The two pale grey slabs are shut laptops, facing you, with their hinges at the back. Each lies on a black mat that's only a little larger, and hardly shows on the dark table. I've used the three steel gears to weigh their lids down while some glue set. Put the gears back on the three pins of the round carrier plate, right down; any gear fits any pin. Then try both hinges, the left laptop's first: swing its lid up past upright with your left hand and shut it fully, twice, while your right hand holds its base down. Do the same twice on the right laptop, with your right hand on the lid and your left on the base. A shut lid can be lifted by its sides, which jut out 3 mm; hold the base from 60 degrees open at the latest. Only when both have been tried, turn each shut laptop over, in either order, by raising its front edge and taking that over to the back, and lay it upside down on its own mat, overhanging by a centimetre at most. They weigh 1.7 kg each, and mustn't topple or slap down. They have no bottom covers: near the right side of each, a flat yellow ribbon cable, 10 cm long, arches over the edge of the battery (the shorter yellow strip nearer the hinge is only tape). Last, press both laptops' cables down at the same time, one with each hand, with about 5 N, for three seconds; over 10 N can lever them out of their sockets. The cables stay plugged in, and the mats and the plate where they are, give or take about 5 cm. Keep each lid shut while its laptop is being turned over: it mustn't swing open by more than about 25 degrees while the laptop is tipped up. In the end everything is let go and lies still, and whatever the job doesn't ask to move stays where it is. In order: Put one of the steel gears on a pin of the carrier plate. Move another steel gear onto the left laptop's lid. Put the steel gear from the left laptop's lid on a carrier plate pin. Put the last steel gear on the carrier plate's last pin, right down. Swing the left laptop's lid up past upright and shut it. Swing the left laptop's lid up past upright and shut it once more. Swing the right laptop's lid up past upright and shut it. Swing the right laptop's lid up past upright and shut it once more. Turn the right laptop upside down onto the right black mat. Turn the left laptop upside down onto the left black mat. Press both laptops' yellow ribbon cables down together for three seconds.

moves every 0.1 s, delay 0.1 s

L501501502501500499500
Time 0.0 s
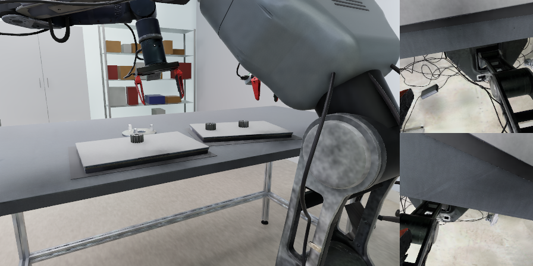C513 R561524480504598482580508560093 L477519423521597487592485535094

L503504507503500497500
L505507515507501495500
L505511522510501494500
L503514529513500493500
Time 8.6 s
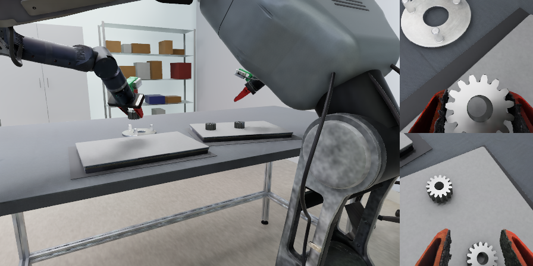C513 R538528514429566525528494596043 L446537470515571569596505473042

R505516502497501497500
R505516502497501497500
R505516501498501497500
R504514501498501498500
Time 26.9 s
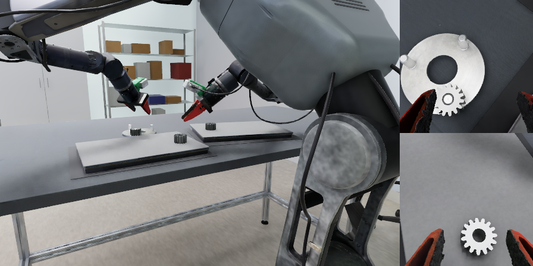C513 R490536457421561491485494599037 L447536496523569568591508460059

R506496500499500501473 L501490496
R501500501500500500488
hold
hold
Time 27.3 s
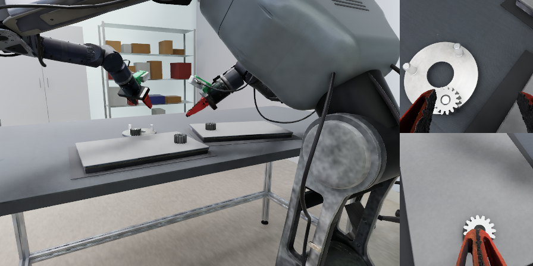C513 R492533457420559491484494599000 L448532494524568569590510458059

R503501499499501501500
R509505497498503502500
R519512494496506504500
R529518490495508504500
R539523486494509503500
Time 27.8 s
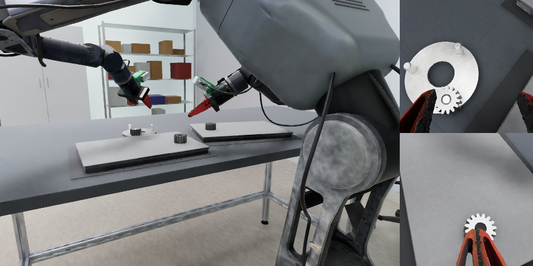C513 R495534456416553494490494599000 L448532494524568569590510458059

R544522483495509502500
R545520482496508501500
R539515483496505500500
R527511487497503499500
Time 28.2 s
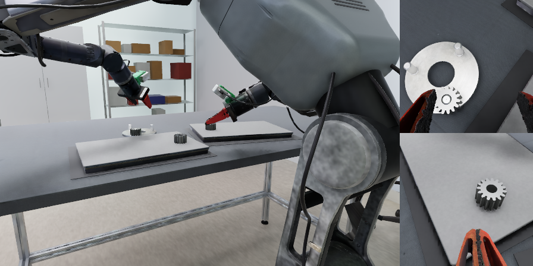C513 R509540451412548501501498600000 L448532494524568569590510458059

R514506494
R505502497
hold
hold
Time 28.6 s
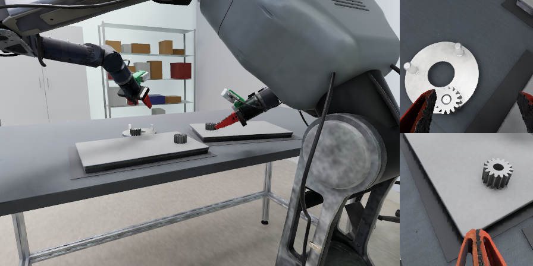C513 R514542449413549503503500600000 L448532494524568569590510458059

hold
L512509490498502500500
L541527463493508500500
L573541431489514499500
L590540412488517497500
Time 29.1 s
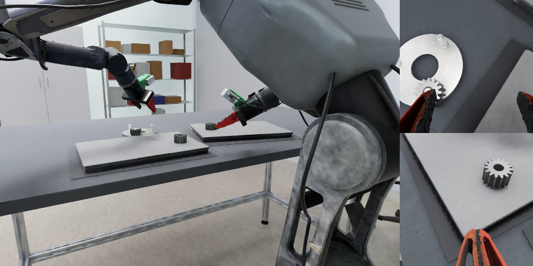C513 R514542449413549503503500600000 L457537486527572564587510452059

L584525415490516495500
L558511441493510495500
L526504473497504497500
L508501493
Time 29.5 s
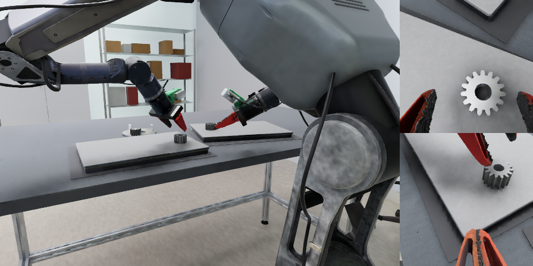C513 R514542449413549502503500600000 L483546459540577550578501437059

L502501499
L502500499
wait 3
L502506501499500500506
L504512503499499500506
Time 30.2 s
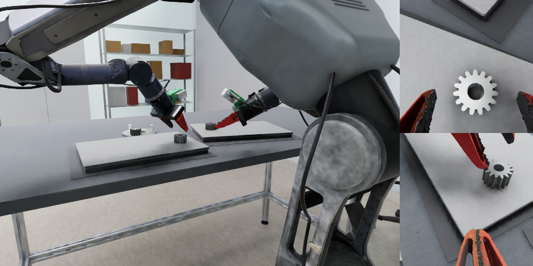C513 R514542449413549502503500600000 L484546458541577550577500437061

L505515504
L504516504499499500500
L502511503
L502511503499499500495
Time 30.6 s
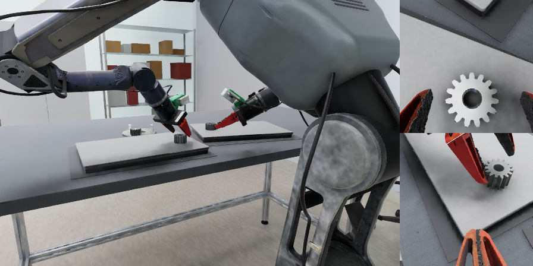C513 R514542449413549502503500600000 L486551459540577549578500437065

L502513504500499500495
L503514504
L502510502500500499493
L501506501500500499493
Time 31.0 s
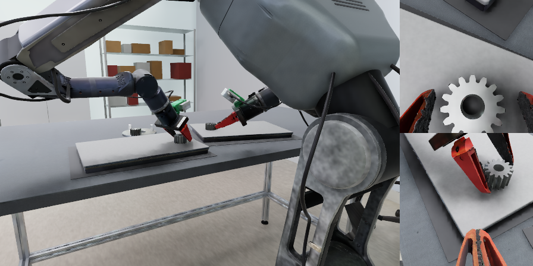C513 R514542449413549502503500600000 L487555460540577550578500438059

L499504501500500500470
L499502501500500501473
L501501499499501500485
L501501499499501499487
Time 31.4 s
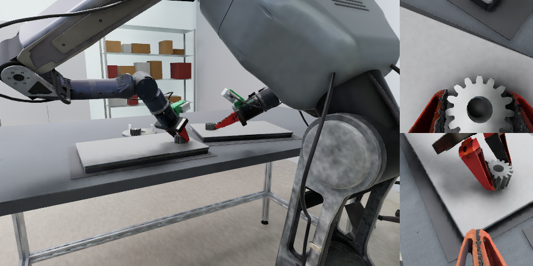C513 R514542449413549502503500600000 L486556461539577550578501438042

L501501499499500499487
L501501499499500500487
L499483502503502500490
L497465504507503500490
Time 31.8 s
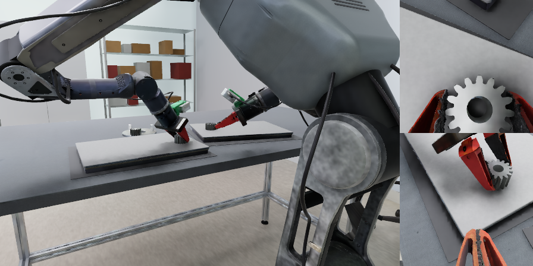C513 R514542449413549502503500600000 L487556460540577550578500438042

L488452513511504501490
L479449520512503503490
L475449523512502505490
L477448522513502505490
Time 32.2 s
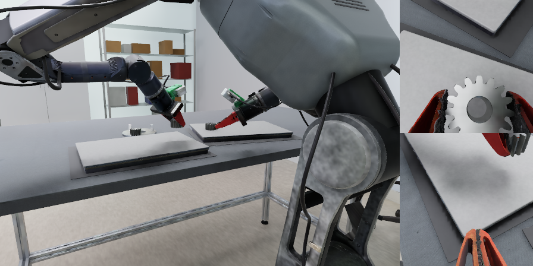C513 R514542449413549502503500600000 L482541464541573555576507435042

L486466515509501503490
L493484507505500501490
L499495502
L501496501
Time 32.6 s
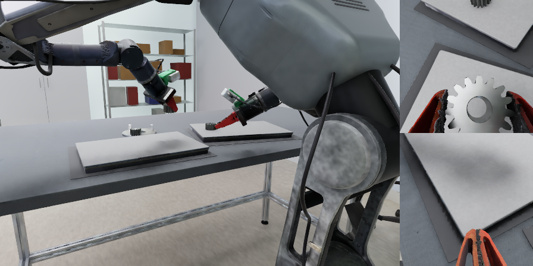C513 R514542449413549502503500600000 L477531469539570561575515435042

L501495502
L500495502
L500496502
L500497501
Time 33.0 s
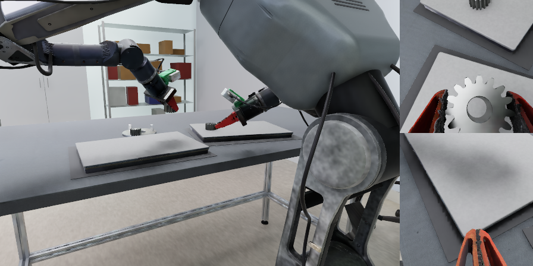C513 R514542449413549502503500600000 L478531469539569561575515435042

L500498501
hold
hold
hold
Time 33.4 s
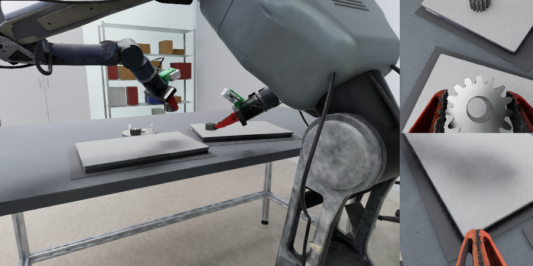C513 R514542449413549502503500600000 L478530469539568561575516435042

hold
L497502503
L491508510498498501490
L482517520495496501490
L471524530494494502490
L466526538494492501490
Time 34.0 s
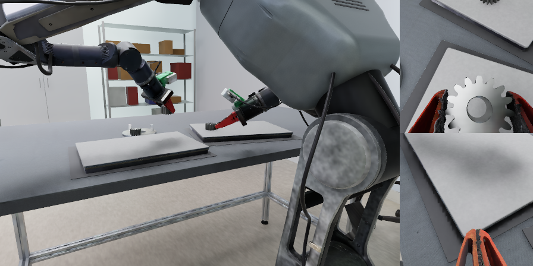C513 R514542449413549502503500600000 L473534473537571560577513437042

L459527543494490500490
L454526547494489499490
L450523549495487498490
L448518550496486498490
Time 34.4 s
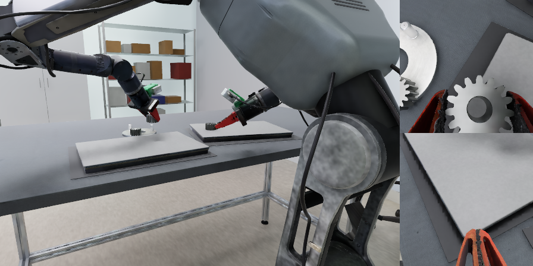C513 R514542449413549502503500600000 L456544489529576558585507448042

L449513548497486498490
L452508544498486497490
L456504539499487497490
L462501532500489497490
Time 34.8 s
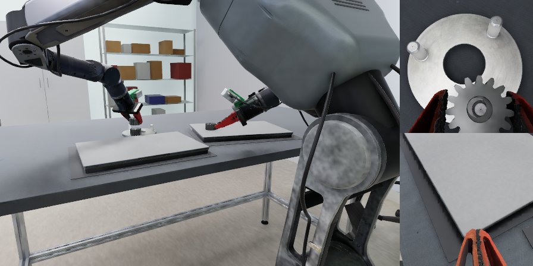C513 R514542449413549502503500600000 L436550506520578560594502466042

L471498525500492498490
L482498515500495499490
L493498508
L499499503
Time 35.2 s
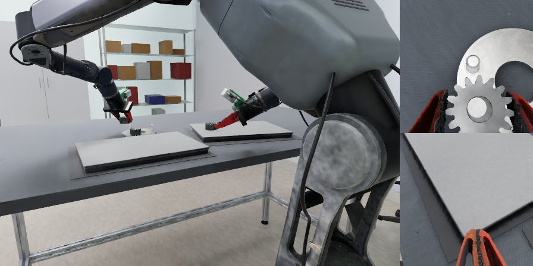C513 R514542449413549502503500600000 L426550514516577561597500475042

L500500502
hold
hold
hold
hold
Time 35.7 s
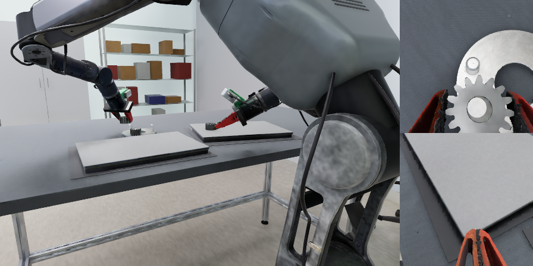C513 R514542449413549502503500600000 L426550514516577561597500475042

hold
hold
L500499505
L501500509
L503500510
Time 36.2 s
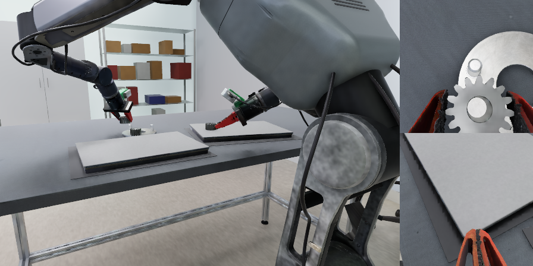C513 R514542449413549502503500600000 L426550515516577561597500475042

L504500510
L503500508
L502500508
L502500507
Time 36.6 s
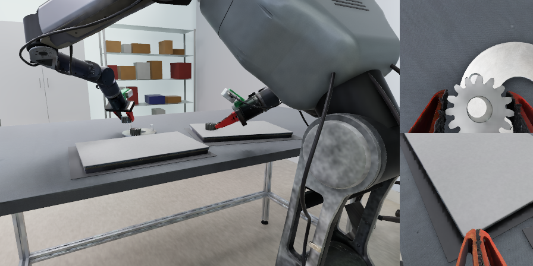C513 R514542449413549502503500600000 L426550519516577561597500475042

L502500506
L502500505
L501500505
L501500505
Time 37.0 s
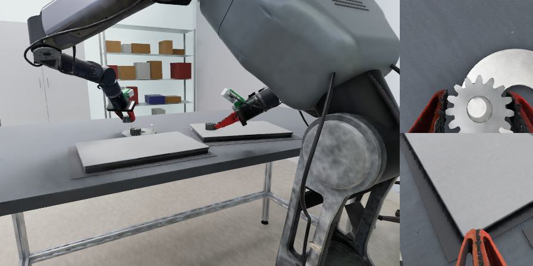C513 R514542449413549502503500600000 L427550521516577561597500475042

L501500504
L502500504
L501500503
L501499503
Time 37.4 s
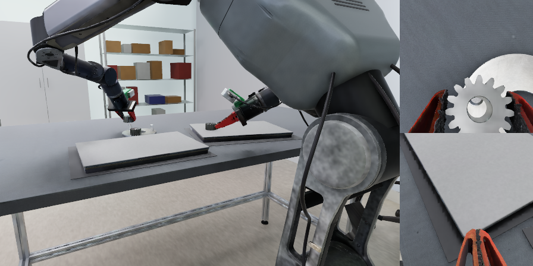C513 R514542449413549502503500600000 L427550522516577561597500475042

L501499503
L500500502
L501501501
L500502501
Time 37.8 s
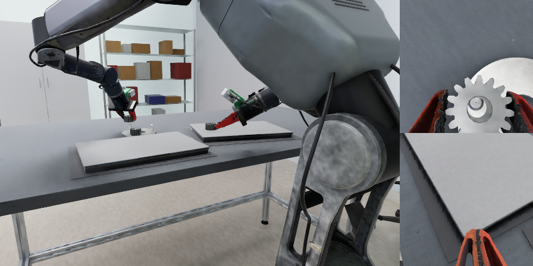C513 R514542449413549502503500600000 L428550523516577561597500475042

L500503501
L500504500
L501504499
L501505499
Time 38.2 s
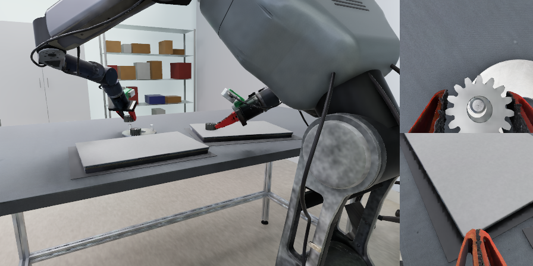C513 R514542449413549502503500600000 L427550524516577562597500475042

L502506499
L502505499
L502504499
L500503499
